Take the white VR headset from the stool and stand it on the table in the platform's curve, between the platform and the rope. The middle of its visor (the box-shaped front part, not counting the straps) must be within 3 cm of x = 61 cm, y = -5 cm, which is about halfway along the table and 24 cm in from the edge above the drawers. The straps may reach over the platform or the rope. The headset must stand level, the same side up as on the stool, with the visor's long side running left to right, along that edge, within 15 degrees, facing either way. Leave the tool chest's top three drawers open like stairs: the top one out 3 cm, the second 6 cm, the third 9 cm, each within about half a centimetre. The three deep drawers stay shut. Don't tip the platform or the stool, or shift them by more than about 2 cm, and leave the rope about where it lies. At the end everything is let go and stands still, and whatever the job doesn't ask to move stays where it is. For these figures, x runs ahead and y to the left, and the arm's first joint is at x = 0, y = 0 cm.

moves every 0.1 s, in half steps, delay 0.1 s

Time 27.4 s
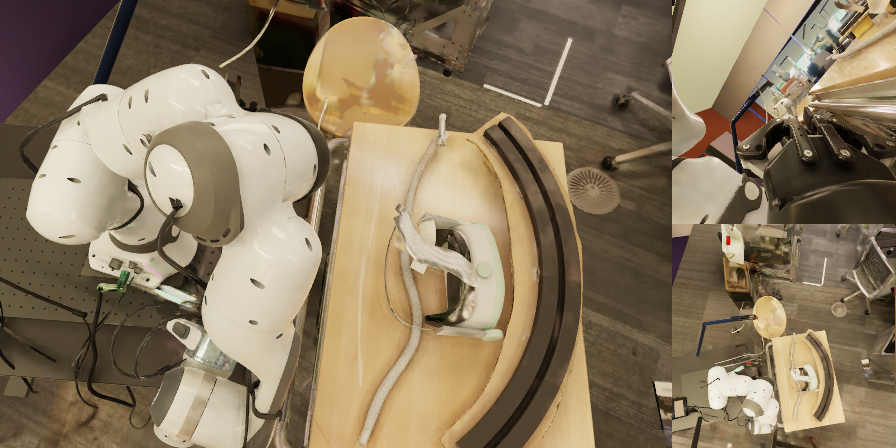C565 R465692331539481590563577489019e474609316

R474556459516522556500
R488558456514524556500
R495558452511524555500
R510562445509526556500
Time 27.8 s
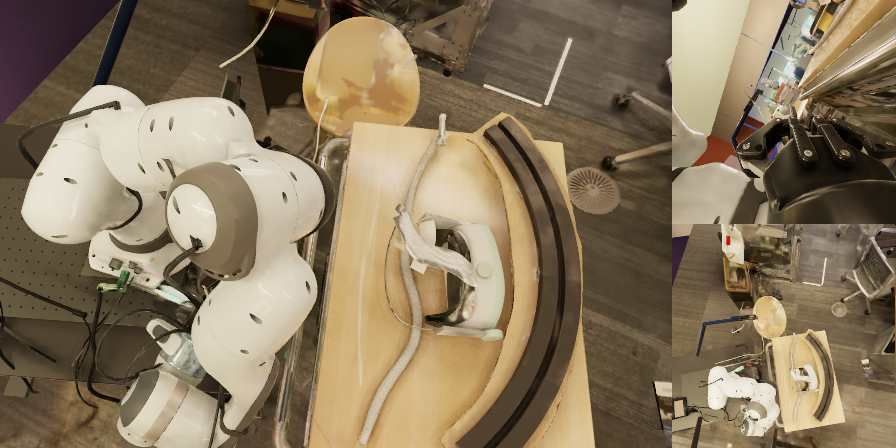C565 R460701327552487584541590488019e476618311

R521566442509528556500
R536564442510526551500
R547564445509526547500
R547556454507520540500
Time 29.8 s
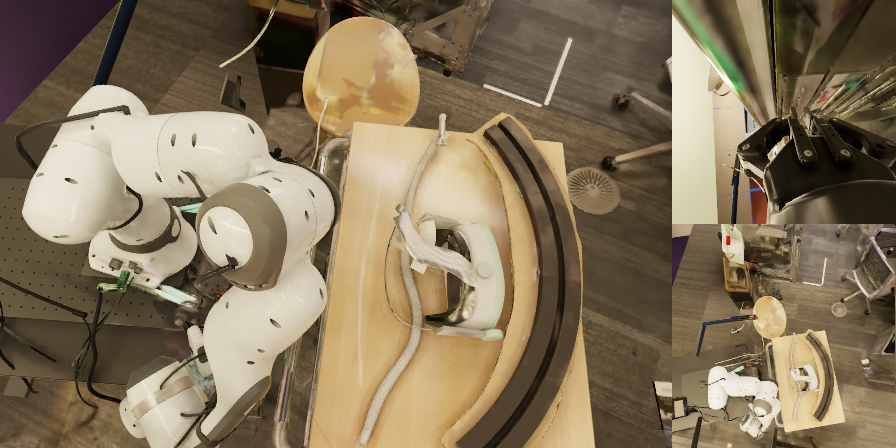C565 R482727307582509556489599499019e480628312

R500512492504504507500
R500510492504504507500
R500510494504504507500
R500508494504504505500
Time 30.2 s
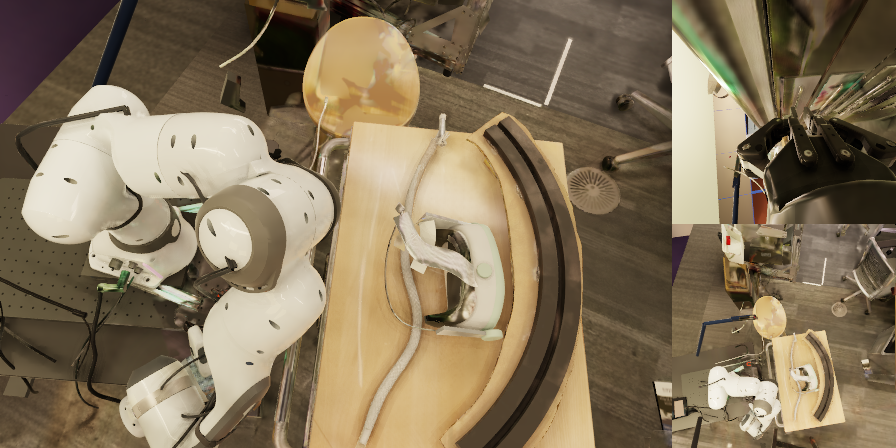C565 R482728307583510555488599500019e480628312

R501504496
hold
hold
hold
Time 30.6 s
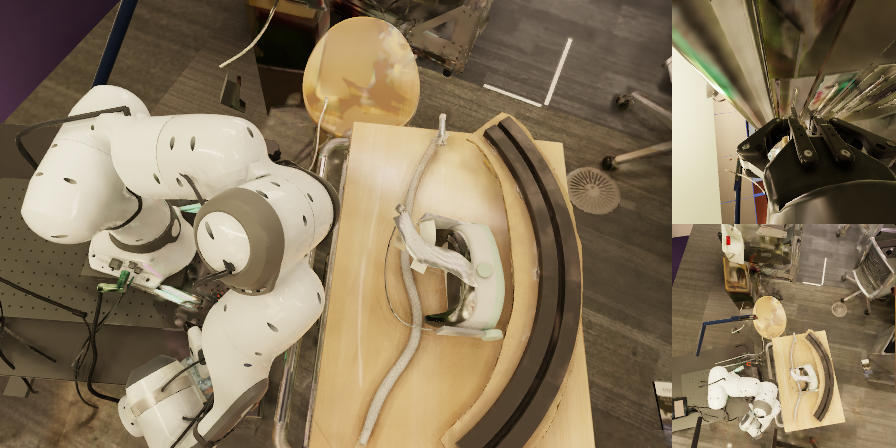C565 R482729306583511554486599502019e479628311

R502498501
R502498501
R502496501
R502496499
R502496499
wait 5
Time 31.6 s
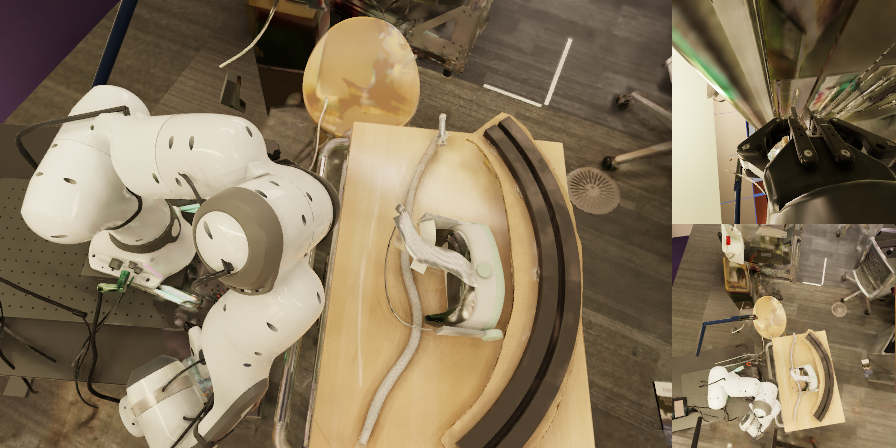C565 R482729306583511554486599502019e479627311

hold
R508500498499502496500
R518502497498506492500
R528502494497508490500
R528504496497508490500
R524502497498506492500
R522504496498506494500
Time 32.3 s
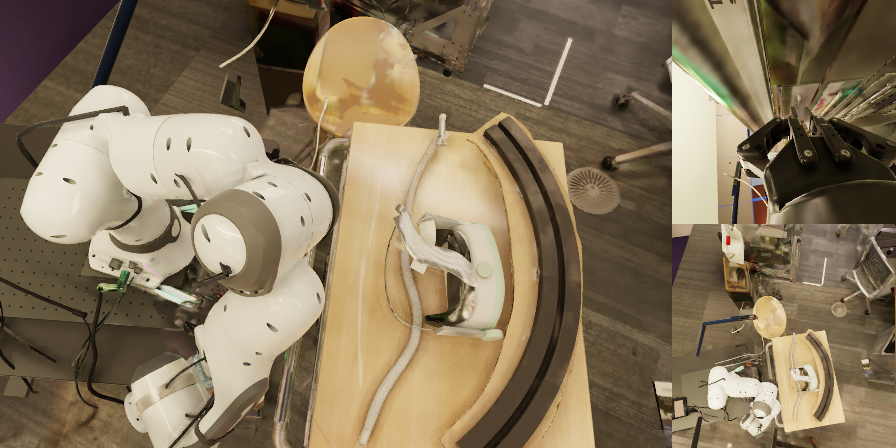C565 R486729306585508551489599502019e479627311

R520504497498506494500
R520504497498506494500
R516504498499504496500
R513502496
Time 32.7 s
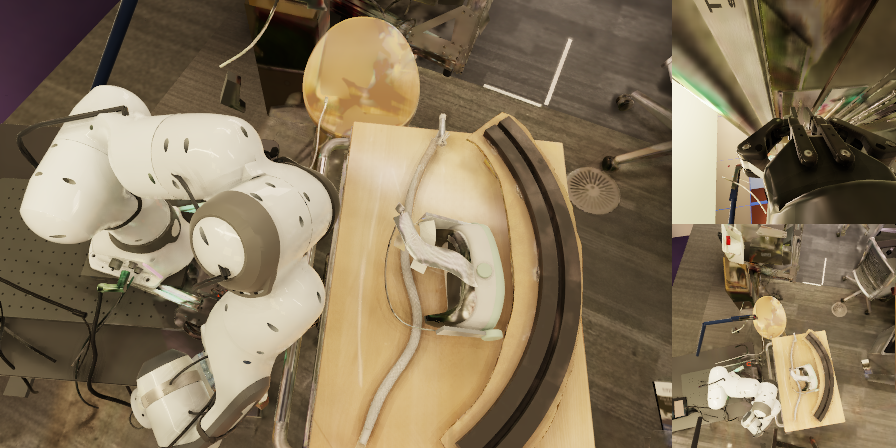C565 R488729306587507549492600501019e479627310

R512502497
R510502497499500498491
R506502498499500498491
R504504499500500500493
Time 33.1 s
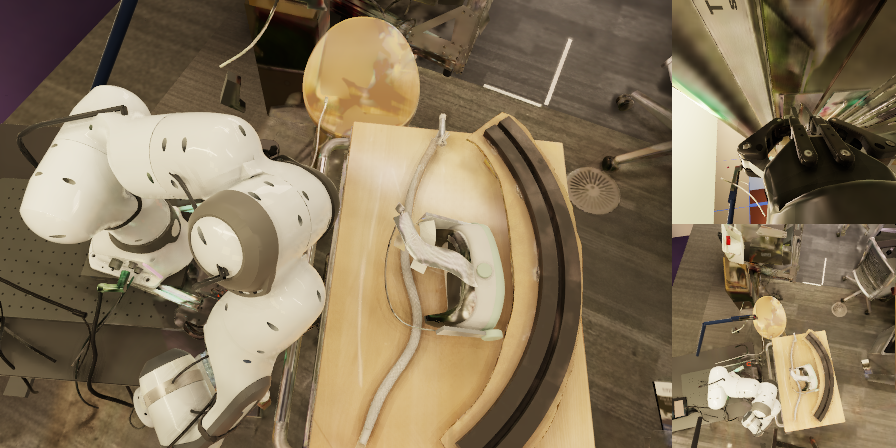C565 R490729305587506549492600501014e479626310

R504502499
R504504499
R504504499
R502502499
R501502498
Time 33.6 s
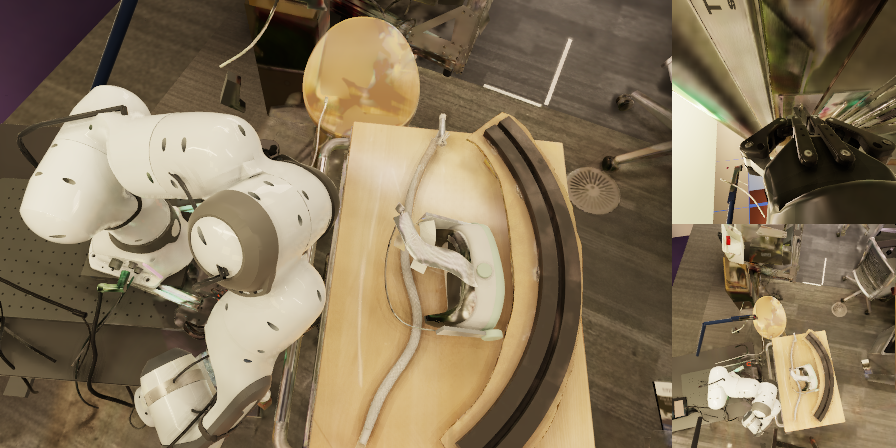C565 R490729305587506548492600501010e479626311

hold
hold
R501502498500500500489
R501502498500500500489
R501500498499500498491
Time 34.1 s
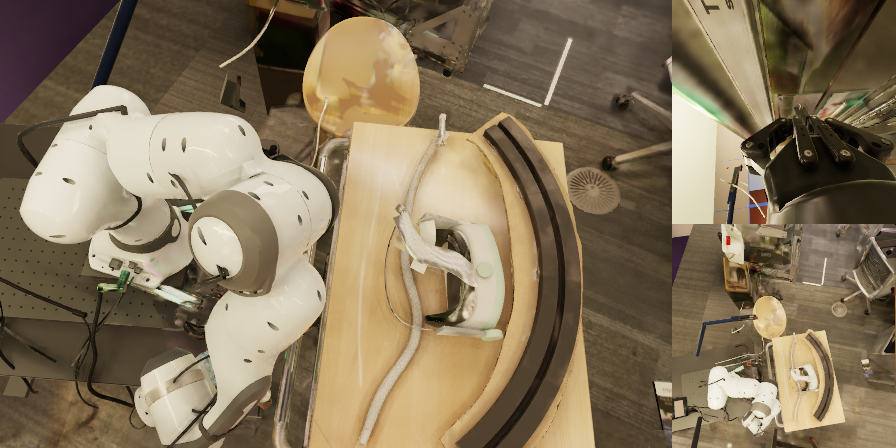C565 R490729305587507548492600501007e479626310

R501498498499500498493
R501498498499500498493
R501498498499500498493
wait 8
R492498500500498500493
R482498503501496502493
R474498503503490510493
R466498503504486513493
R460498505505484517493
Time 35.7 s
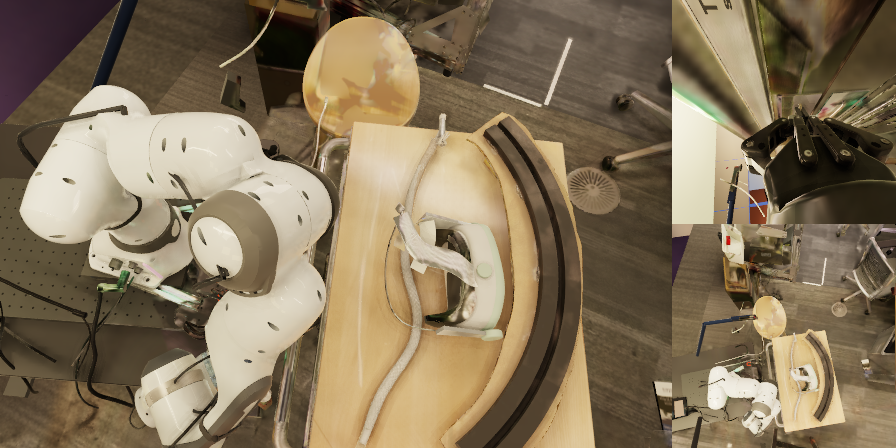C565 R490729305587507549492600501006e479626311

R454498505504482522493
R457498504503486520493
R457498504503490518493
R459498503502492514493
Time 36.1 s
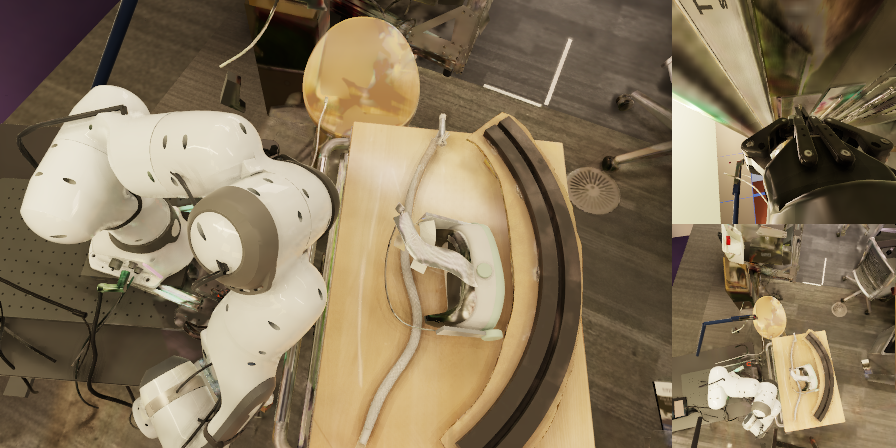C565 R487729306583510555487599502006e479625311

R455498504502494514493
R459498503501494512493
R464498504501496512493
R468498503501496510493
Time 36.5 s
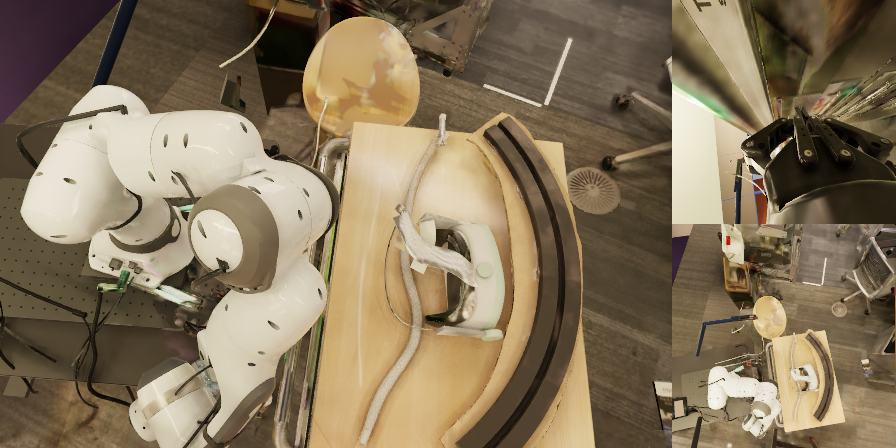C565 R486729306582511556485599502006e479625311

R468498503501496510493
R469498502501496510493
R469498502501496510493
R473498501500498508493
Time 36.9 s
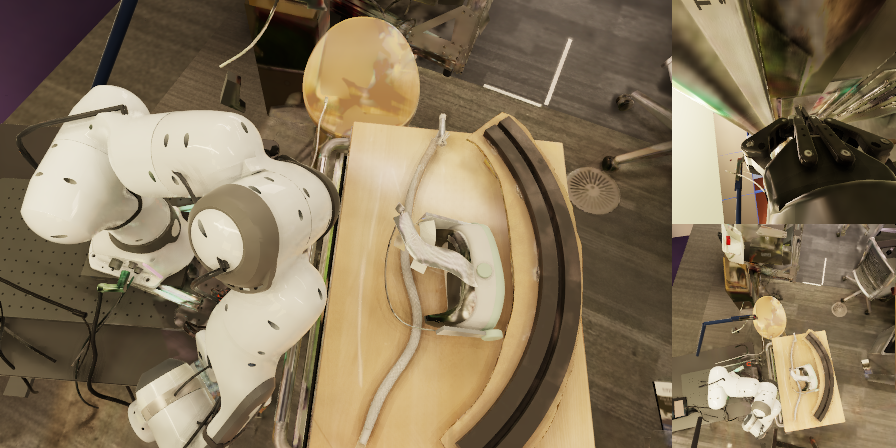C565 R485729306581512557484599502006e479626311

R478498502500498508493
R480498502500500506493
R482498501500500506494
R485498500
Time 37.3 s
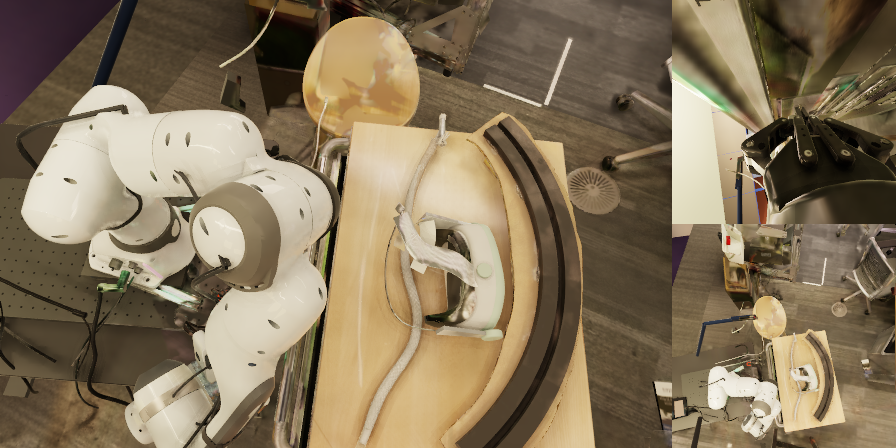C565 R483729306581513558483598502006e479626311

R488498501
R492498500
R494498500
R496498499
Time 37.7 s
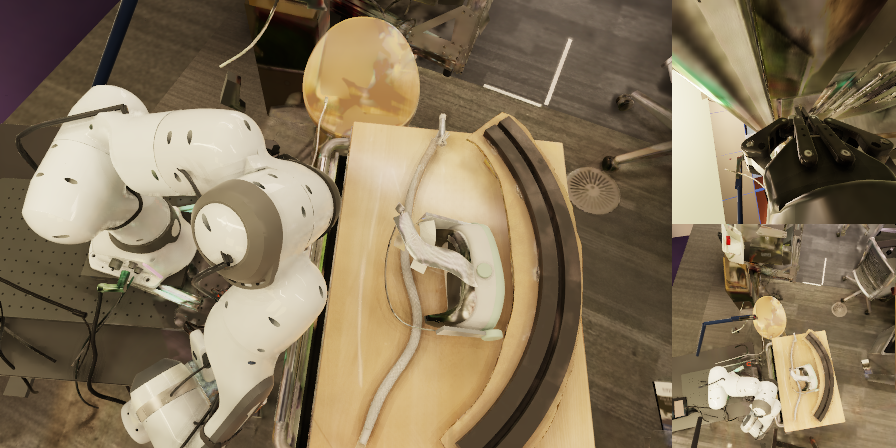C565 R482729306580515558481598501006e479626312

hold
hold
hold
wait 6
R502498499502500499516
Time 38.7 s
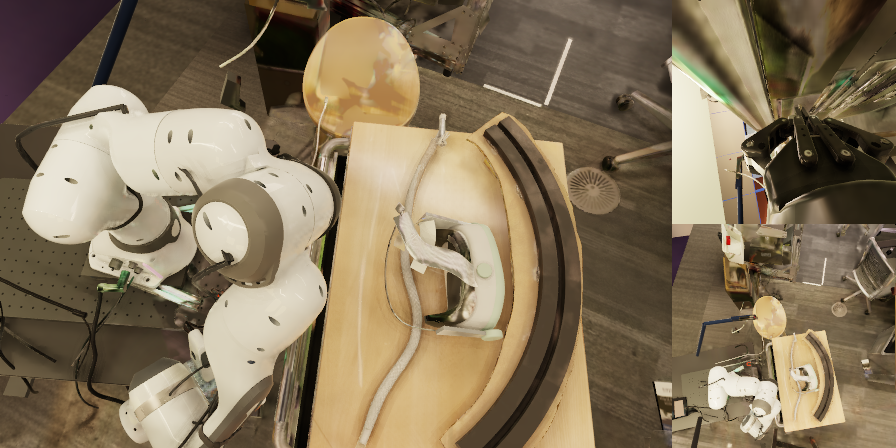C565 R481729306580515558480598502006e479626312

R502498499502500499516
R502498499502500499516
R504498507501498498508
R506502515
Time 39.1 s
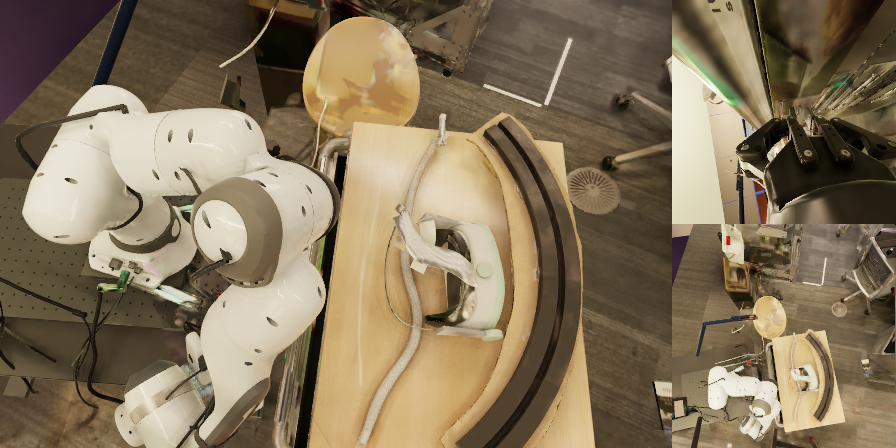C565 R481729304581516557479598502022e479626312

R507502517
R506504515
R507504510
R506502507
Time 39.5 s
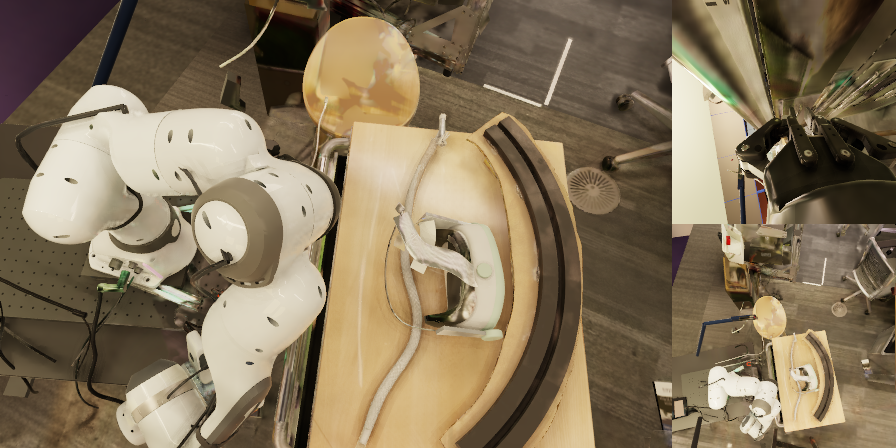C565 R481729306581515557479598503023e479626312

R504502501
R504502499
R496498495499500502500
R489494491500500506500
